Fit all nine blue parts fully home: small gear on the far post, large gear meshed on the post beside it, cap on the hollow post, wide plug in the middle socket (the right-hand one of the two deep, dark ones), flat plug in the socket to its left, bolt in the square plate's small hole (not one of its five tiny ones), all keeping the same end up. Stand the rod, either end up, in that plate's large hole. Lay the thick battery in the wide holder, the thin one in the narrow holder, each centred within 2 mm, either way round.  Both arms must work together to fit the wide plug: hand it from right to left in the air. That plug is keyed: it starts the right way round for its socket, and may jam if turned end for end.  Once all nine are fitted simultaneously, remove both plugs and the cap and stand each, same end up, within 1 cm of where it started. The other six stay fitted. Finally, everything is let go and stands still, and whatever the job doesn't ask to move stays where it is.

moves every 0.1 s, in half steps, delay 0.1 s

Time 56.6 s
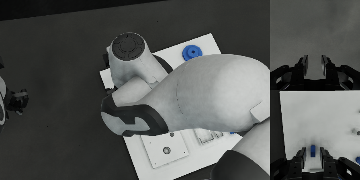C572 R495746328499600500594501534026e546601265 L421710305500600500594500535026e451585208

R501498498498502499474
R501498498498502499474
R501498498498500499477
R499498497498500499491
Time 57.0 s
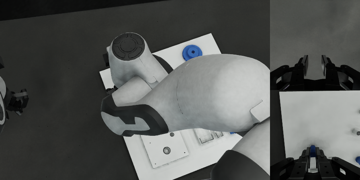C572 R495746328499600500594501533009e546601265 L421710305500600500594500535026e451585208

R501498496498500499491
R499498497500500500491
hold
hold
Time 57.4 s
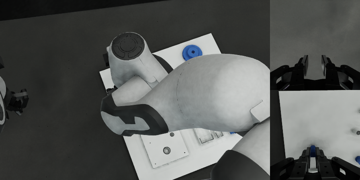C572 R495746328500600500594500533009e546601264 L421710305500600500594500535026e451585208

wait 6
R503486499
R503476499
R514458478499500490491
R530442455498500482491
R538444439497498476491
R539454435498498477491
